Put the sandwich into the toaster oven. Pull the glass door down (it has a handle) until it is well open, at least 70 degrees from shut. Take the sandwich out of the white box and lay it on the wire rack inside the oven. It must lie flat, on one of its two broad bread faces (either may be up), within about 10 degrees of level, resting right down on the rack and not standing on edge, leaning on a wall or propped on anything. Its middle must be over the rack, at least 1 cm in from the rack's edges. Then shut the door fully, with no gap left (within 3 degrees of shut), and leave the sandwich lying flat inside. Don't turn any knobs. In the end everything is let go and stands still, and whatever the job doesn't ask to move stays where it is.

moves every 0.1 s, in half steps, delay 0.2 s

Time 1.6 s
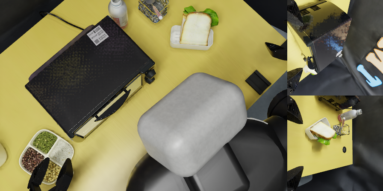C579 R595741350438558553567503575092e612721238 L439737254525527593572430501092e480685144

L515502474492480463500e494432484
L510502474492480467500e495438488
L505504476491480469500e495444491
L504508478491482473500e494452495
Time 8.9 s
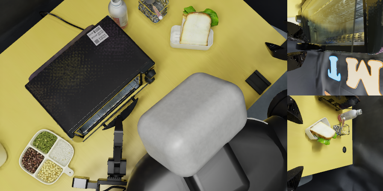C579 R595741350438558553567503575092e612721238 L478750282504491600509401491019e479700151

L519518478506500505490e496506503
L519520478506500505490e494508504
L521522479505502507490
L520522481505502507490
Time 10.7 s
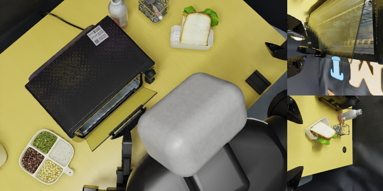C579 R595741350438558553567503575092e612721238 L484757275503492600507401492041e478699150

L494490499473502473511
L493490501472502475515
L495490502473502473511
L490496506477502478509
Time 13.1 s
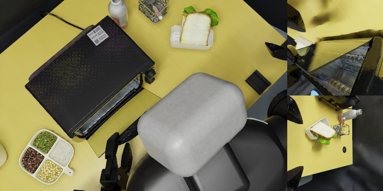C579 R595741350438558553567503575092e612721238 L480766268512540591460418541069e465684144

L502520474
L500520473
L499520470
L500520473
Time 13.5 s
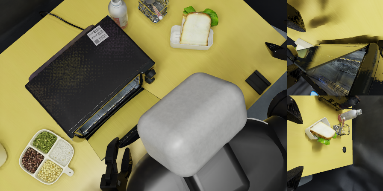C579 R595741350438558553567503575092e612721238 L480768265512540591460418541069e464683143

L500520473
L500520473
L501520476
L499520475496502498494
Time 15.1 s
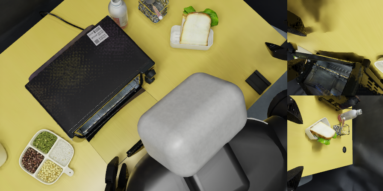C579 R595741350438558553567503575092e612721238 L478780250512541590460419542044e461682144

L503518490498500499492
L504518493498500499493
L503516495498502499494
L503514495
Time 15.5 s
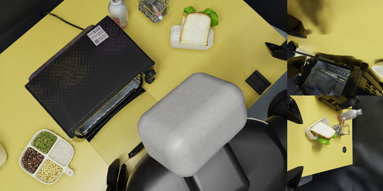C579 R595741350438558553567503575092e612721238 L478783249512541590460419542037e461683144

L503514495
L503514495
L503512495
L502510496
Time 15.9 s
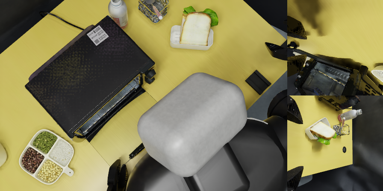C579 R595741350438558553567503575092e612721238 L478785248513541590460419543035e461685145

L502510496
L504512497
L504512497
L502510496
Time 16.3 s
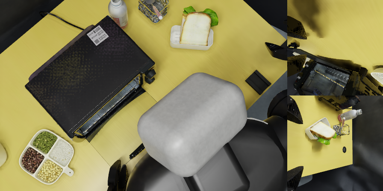C579 R595741350438558553567503575092e612721238 L478786248513541590460419543035e461686145

L502510496
L502510496
L504512497
L504512497
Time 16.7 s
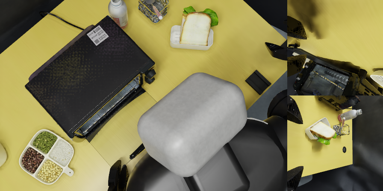C579 R595741350438558553567503575092e612721238 L478787248513541590460419543035e461687145

L504508497
L502504496
L502504496
L502504496
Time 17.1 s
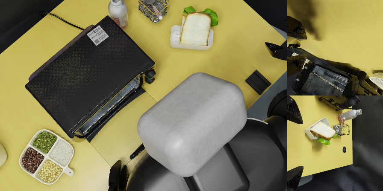C579 R595741350438558553567503575092e612721238 L478789247513542590460419543035e462688146

L504502497
L504502497
L503502499
L501502498
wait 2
R499502502e501502503
R492508507497498505500e499504511
R484520514497494512500e499510524
R474528521495492515500e499514535
R466536528493490519500e498518546
R455540534491486522500e499520557
R449544535490484526500e497520565
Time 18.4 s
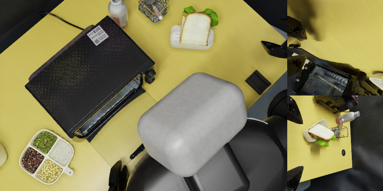C579 R591746354430554548562512577092e612723245 L479789247513542590460419543035e462688146

R442546536487482527500e495518573
R437548538485482526500e495516580
R434544539486480524500e495512584
R434544535486478524500e493506588
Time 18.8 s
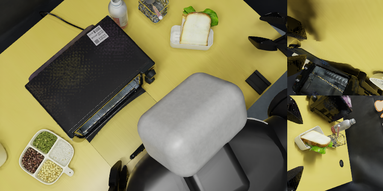C579 R580756361417544534549529582092e611726258 L479789247513542590460419543035e462688146

R438542532485478522500e492502590
R442540527483480521500e490496589
R450534525483480516500e491490587
R459530520482482514500e493486583
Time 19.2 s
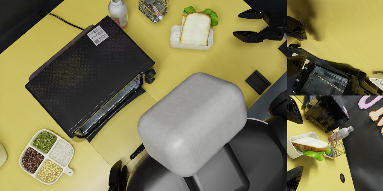C579 R569764366408534519533543584092e610727273 L479789247513542590460419543035e462688146

R469524518483484512500e493482579
R480522515485486508500e493478574
R489518514486488506500e494476568
R497514512487490505500e494474562
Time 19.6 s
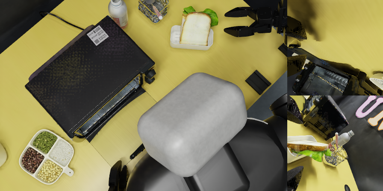C579 R562770370403526502517556581092e608724290 L479789247513542590460419543035e462688146

R502512510488492503500e497476552
R505508507490494502500e497478543
R508504506493496501500e498482532
R507502504e498486521
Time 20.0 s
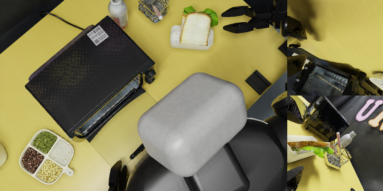C579 R562773372403524495511563577092e608720300 L479789247513542590460419543035e462688146

R505500503497500501500e500492513
Re499496506
hold
hold
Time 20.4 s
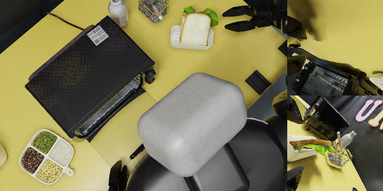C579 R563773372403523494510565575092e607718304 L479789247513542590460419543035e462688146

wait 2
R489502499498494495491
R480502499497490488491
R483498503500492491492
R486500502500494491487
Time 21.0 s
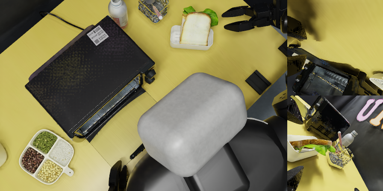C579 R561774372404526490510566574087e607717304 L479789247513542590460419543035e462688146

R485504499498494490490e517486506
R482502500500492491492e520482510
R488508492498492490487
R485508495499496493490
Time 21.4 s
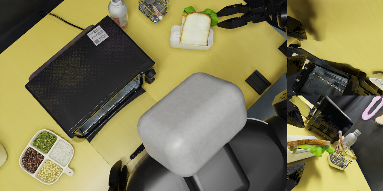C579 R559773373406531487511565575076e608716305 L479789247513542590460419543035e462688146

R487504500500496496492
R488504497
R487502498499498497489e509490504
R488504497499500497489e512490503
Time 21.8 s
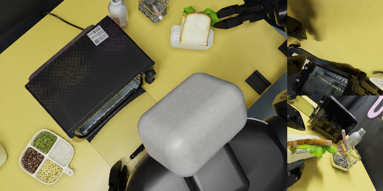C579 R556774372408535483511565575066e609714307 L479789247513542590460419543035e462688146

R494508495499498497491
R492506494
R492504498
R492504498
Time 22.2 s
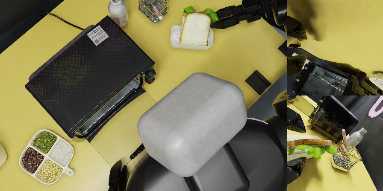C579 R554775372408536483512566575055e610714307 L479789247513542590460419543035e462688146

R492504498500500500489
R492504498500500500489e510492503
R490504497500500500491e512490503
R495508496
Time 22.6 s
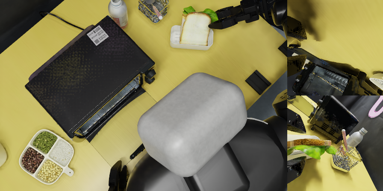C579 R553775372408535483511566575051e610714307 L479789247513542590460419543035e462688146

R493506496
R492504498
R492502498
R494500499500500500460
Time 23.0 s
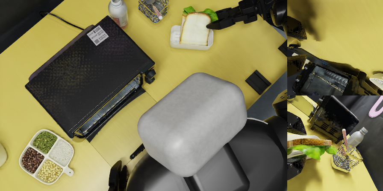C579 R552776371408535483512566574045e611713307 L479789247513542590460419543035e462688146

R496500500500500500460
R496502498500500500464
R496502498500500500476
R498502499500500500477
